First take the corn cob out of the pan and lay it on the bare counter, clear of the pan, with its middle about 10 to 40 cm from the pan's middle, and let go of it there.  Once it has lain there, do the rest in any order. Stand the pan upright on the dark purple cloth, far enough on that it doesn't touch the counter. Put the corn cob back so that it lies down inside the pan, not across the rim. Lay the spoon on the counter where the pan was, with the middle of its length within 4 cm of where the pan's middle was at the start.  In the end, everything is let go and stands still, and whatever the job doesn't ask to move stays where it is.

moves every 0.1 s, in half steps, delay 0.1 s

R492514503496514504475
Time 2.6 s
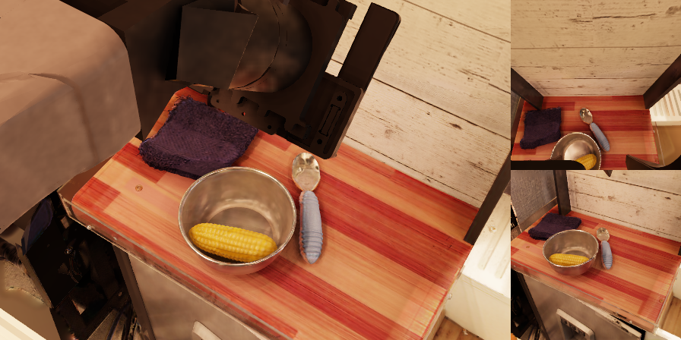C554 R509601334539570560582504443073

R484530503493530511475
R478544504489544515486
R476558502486552519507
R480572496480558522500
R481576488476562524500
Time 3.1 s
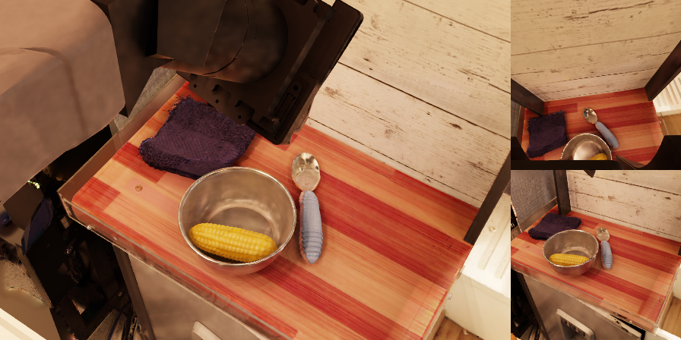C554 R506602337543571556574507433049

R479574484476562524500
R476568482476562522500
R474568482478562522500
R472568480476562522500
R472568478476560522500
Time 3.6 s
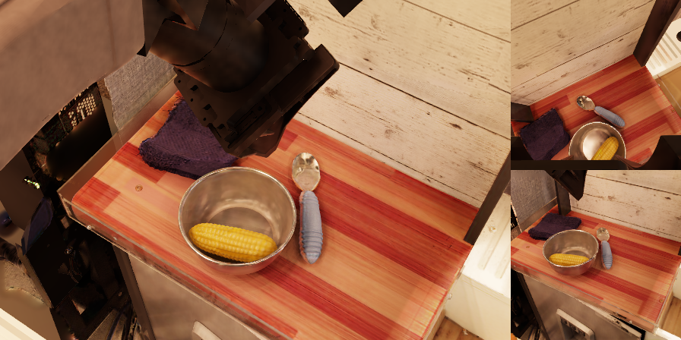C554 R501613339548582532545509411047

R470568478476560520500
R470566478476560520500
R468566479474560520500
R468562479475556518500
R470556476475550516500
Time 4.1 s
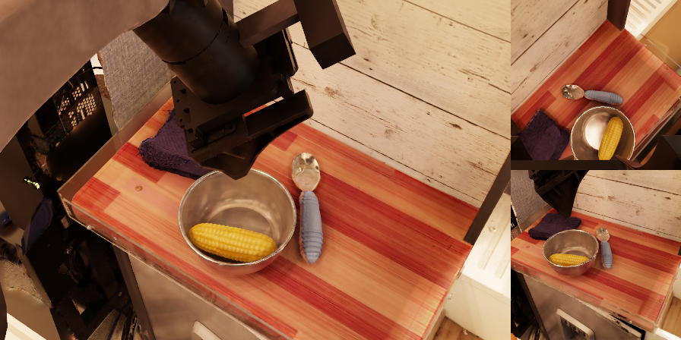C554 R497622340544589512515505401047

R472548474477542514500
R480534476481530510500
R480530478483526509500
R480530480483522509500
R478534482483522511500
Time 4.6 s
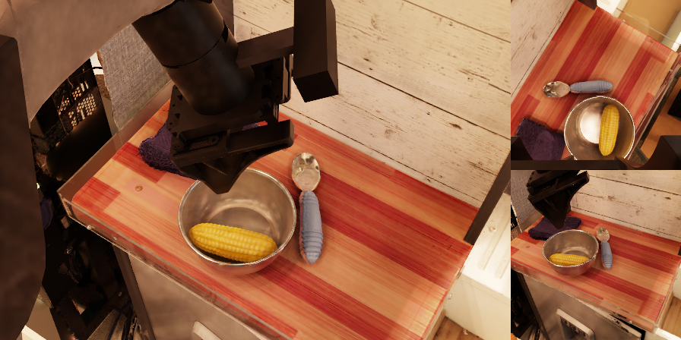C554 R494628340539592496491500400047

R476536482483520513500
R472536482481520514500
R473532484483518513500
R475528484485512511500
R476522482487508511500
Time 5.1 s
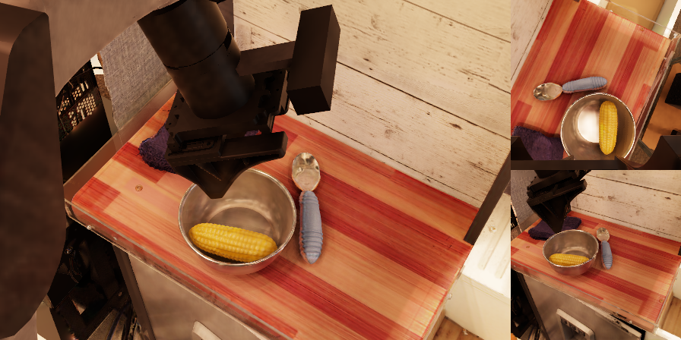C554 R493631340536593489480497402047

R478520482487504509500
R480520482487504509500
R480520482487502509500
R485518485489502509500
R489512489493502507500
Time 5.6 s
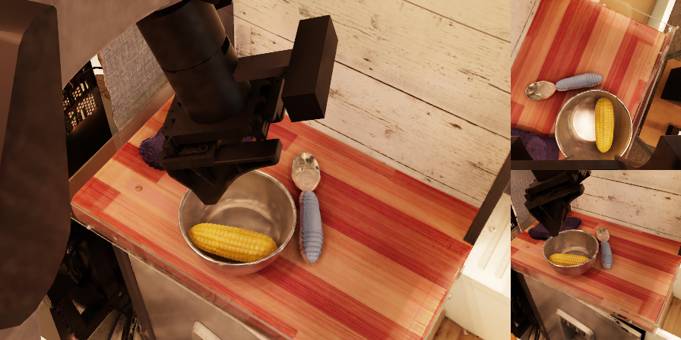C554 R492632339534593486478494403047

R494506495
hold
hold
hold
hold
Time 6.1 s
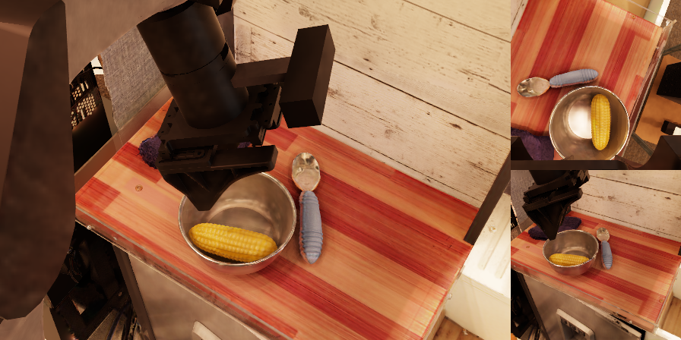C554 R490633338532593484477491403047

R513526493491496491500
R523548488483496483500
R529560484478494482500
R530562477482496481500
R532552479491496483500
R531542487497496482500
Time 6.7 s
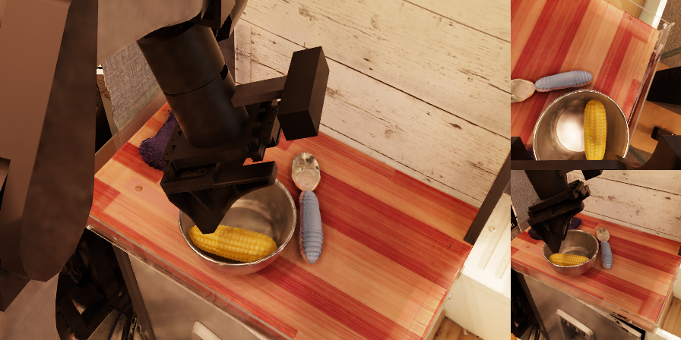C554 R491640336534591475479481404047

R530536494499496484500
R530532498501498486500
R528530496501498488500
R526528496499498488500
R526526494499496488500
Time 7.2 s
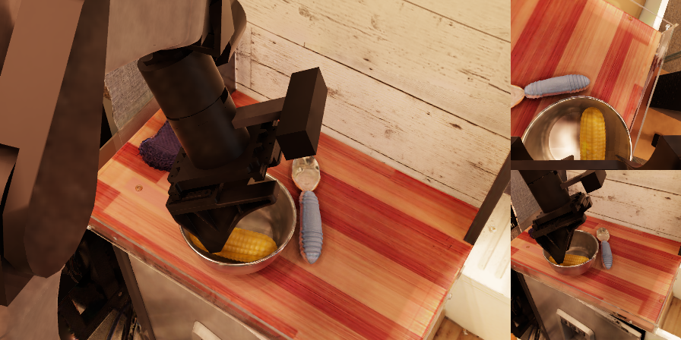C554 R492646334538589473479480404047

R523526492499496488500
R523524492499498490500
R522518494499498490500
R522512498499498490500
R520510496499496492500
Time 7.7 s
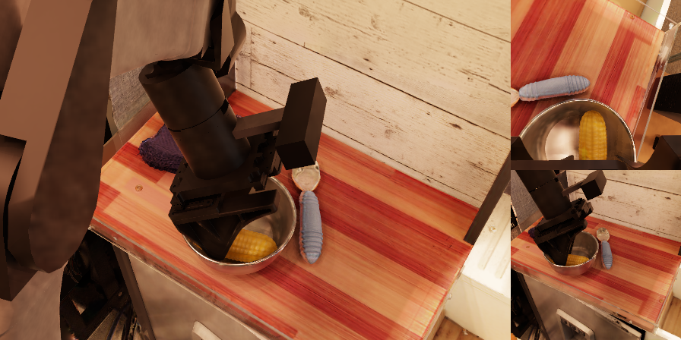C554 R493649333539588472478479405047

R520510496499498492500
R520508496499498492500
R516508497500498494500
R512506495
R510504495
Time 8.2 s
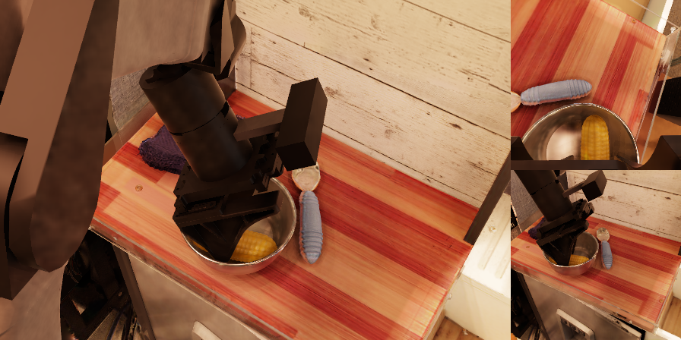C554 R494650333542587473479480404047

R506500498
hold
hold
R498498500500498500460
R498498500500500500460
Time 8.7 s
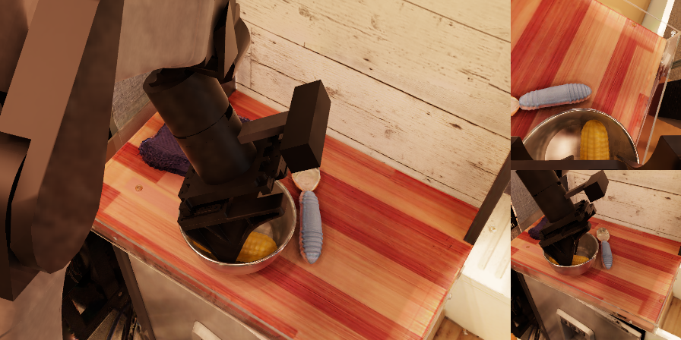C554 R496650333542586473479480404047

R498498500500500500468
R498498500500500500475
R498498500500500500475
R498498500500500500476
R498470500
R498440500
R506398500508492499490
